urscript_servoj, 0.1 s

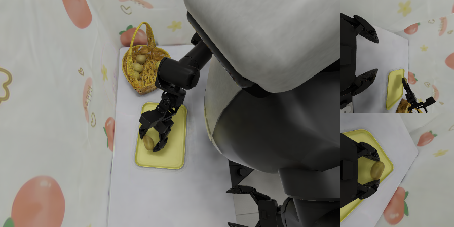R joints 10 -29 37 -133 -28 58 -14, 291 5 50, 49 46 -74, 64 -77 -6, 69. L joints 96 19 2 -120 9 -35 5, 27 263 115, 80 -12 -58, -14 -99 1, 92. Camera 207 134 808, -3 -32 -95, -99 10 0
servoj([0.1679, -0.5046, 0.6512, -2.3207, -0.4861, 1.0193, -0.2517]) # right
rq_move(66) # right
servoj([1.6794, 0.3358, 0.0430, -2.0901, 0.1581, -0.6073, 0.0824]) # left
rq_move(0) # left

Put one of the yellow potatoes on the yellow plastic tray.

servoj([0.0694, -0.4679, 0.7463, -2.2132, -0.4447, 1.0023, -0.2034]) # right
rq_move(164) # right
